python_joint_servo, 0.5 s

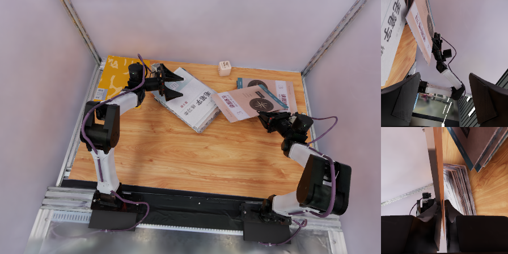R joints -14 93 36 30 -36 82, 405 -276 132, 84 39 -37, -39 -3 -92, 6. L joints -6 123 80 27 65 -89, 472 85 193, 31 -94 -12, 28 -3 96, 76. Camera -42 17 921, 41 1 -91, 7 -100 2
right.servo_j([-0.242, 1.616, 0.635, 0.518, -0.631, 1.432])
right.gripper.move(0.006)
left.servo_j([-0.107, 2.150, 1.395, 0.477, 1.137, -1.559])
left.gripper.move(0.076)

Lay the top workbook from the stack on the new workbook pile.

right.servo_j([-0.093, 1.536, 0.748, 0.429, -0.852, 1.487])
right.gripper.move(0.000)
left.servo_j([-0.123, 2.230, 1.472, 0.601, 1.198, -1.678])
left.gripper.move(0.077)
